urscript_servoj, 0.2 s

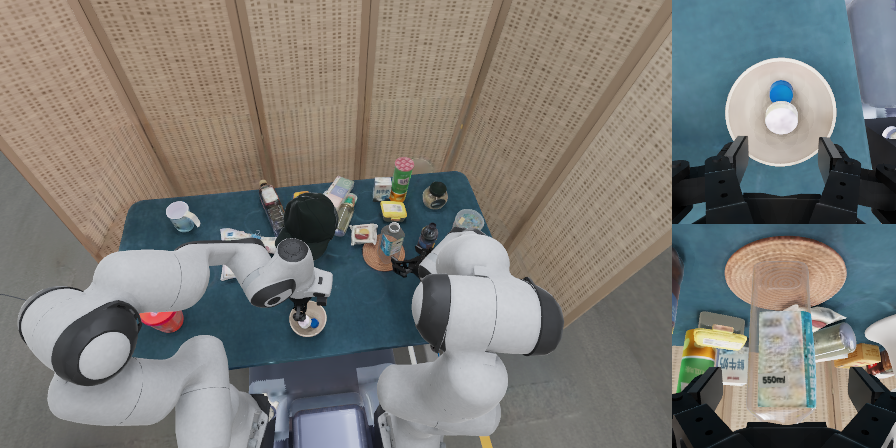R joints -12 -3 4 -157 126 143 -19, 470 -256 151, 74 38 -56, -46 89 0, 85. L joints -76 -29 51 -165 33 139 -5, 283 64 151, -1 -2 -100, -99 10 1, 49. Camera -159 -26 1237, 57 0 -82, 1 -100 1
servoj([-0.2148, -0.0497, 0.0618, -2.7365, 2.1950, 2.4880, -0.3373]) # right
rq_move(1) # right
servoj([-1.3203, -0.5141, 0.8815, -2.8713, 0.5811, 2.4345, -0.0890]) # left
rq_move(109) # left

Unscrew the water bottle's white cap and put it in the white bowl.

servoj([-0.2085, -0.0770, 0.0685, -2.7377, 2.1488, 2.5565, -0.2773]) # right
servoj([-1.2722, -0.5796, 0.8253, -2.8635, 0.5998, 2.3464, -0.1273]) # left
